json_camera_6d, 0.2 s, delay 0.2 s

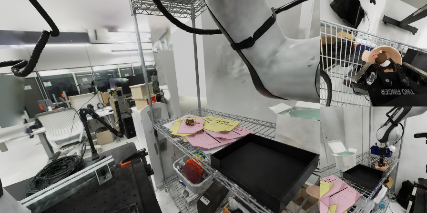R 365 203 182, 15 96 23, -65 -8 75, 45. Camera 342, -16 -96 -23
{"arm": {"position": [0.365, 0.203, 0.182], "rotation": [-0.741, 0.265, -0.617, -0.655, -0.079, 0.752], "gripper": 0.045}}

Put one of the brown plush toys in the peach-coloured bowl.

{"arm": {"position": [0.369, 0.215, 0.184], "rotation": [-0.731, 0.272, -0.626, -0.664, -0.074, 0.744], "gripper": 0.006}}
